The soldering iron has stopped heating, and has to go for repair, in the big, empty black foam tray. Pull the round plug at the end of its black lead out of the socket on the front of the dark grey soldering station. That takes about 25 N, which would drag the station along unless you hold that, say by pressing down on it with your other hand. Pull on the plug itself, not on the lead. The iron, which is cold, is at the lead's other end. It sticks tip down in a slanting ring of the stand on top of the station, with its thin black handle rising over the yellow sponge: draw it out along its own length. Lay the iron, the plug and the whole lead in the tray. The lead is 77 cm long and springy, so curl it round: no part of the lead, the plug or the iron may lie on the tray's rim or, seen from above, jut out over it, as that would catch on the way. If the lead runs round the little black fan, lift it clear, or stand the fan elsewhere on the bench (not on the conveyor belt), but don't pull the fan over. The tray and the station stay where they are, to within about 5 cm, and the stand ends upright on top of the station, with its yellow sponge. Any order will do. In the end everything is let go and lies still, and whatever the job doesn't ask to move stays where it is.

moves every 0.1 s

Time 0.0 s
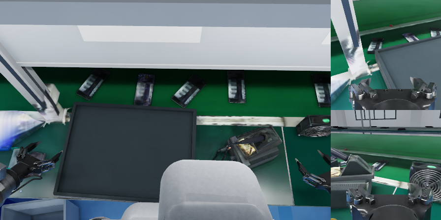C565 R617747324464530588593504536088e585749190 L394745332534558574591500459088e396708189

R499500500500499500460 L504500501500502500460
R498500500499498499460 L508500501499504501460
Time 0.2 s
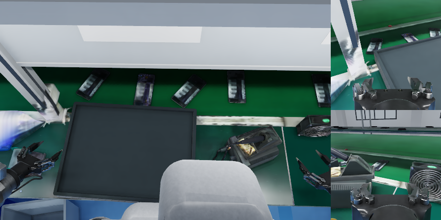C565 R616747324463530588593504537067e586749190 L395745332535558573590500457068e395707190

R497499500498497498460e514484493 L518499503499509502468e487477509
R496499499496495498460e519479491 L527499505498512503486e482470513
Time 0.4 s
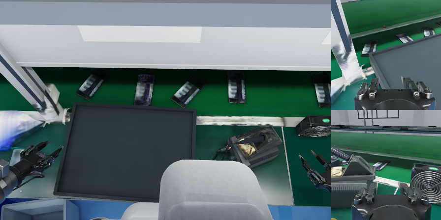C565 R616746324462531587592503539046e588747189 L398744333538558572588501453049e393705191

R494500498495493497460 L534501504497515503495
R494498499496493496467 L539499506498518503500
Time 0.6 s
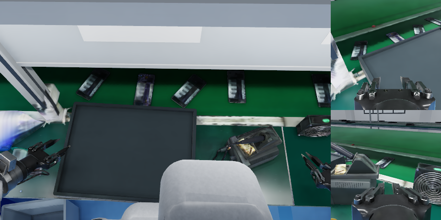C565 R614746324458535583590502544009e594742189 L407745335546561565581501441045e388700196

R494498499495493496484e522475495 L540499507497518504500
R494498499495493496500e524471494 L540498507497518504500e475480535
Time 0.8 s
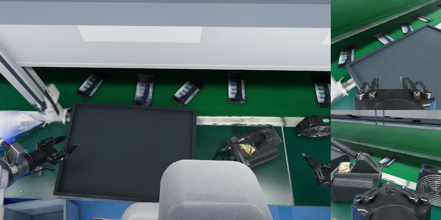C565 R612745324454539580587501549000e598738188 L415744337552564557572502431045e382697203

R494499498495493496500 L540498506498519504500e476480538
R494498498495493497500 L539499505497519503500
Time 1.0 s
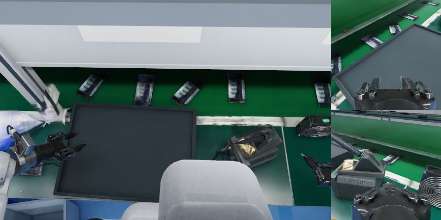C565 R611745324451543576584501554000e603733188 L424744338558566548562503421045e377694211

R494498499495493497500e522473500 L538499507497518503500
R494498499495493496500e522469500 L538498507498518504500
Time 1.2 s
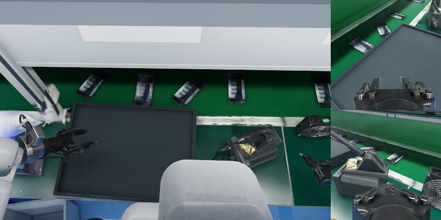C565 R609744324449547572582500558000e607728189 L432743340562568539551502414045e373693220

R494500498495493496500 L539498506498518504500
R494498499495493496500 L539498505498518503500
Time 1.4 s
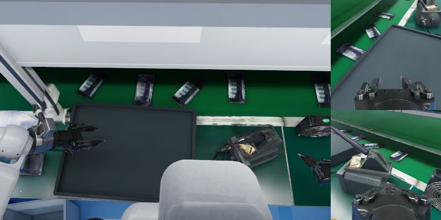C565 R608744323446551568578500562000e611723190 L440743341565570529539502408045e369693231

R494498499495493496500e520473505 L539499504498518503500
R494498499495493496500e520470505 L538500503498518504500
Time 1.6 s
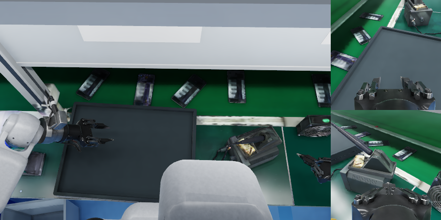C565 R606743323445554563575500566000e615719191 L448743342567572519526501404045e367693242

R495501499495493497500 L542500502497515503500
R494500500495492497500 L545499502497511502500
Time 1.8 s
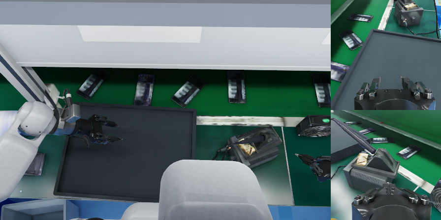C565 R605743323442558558571501570000e618714193 L457743342566574511517499401045e366693253

R494500500495493496500e517475510 L550499499497506501500
R494500500496493496500e516472509 L554499497498502501500
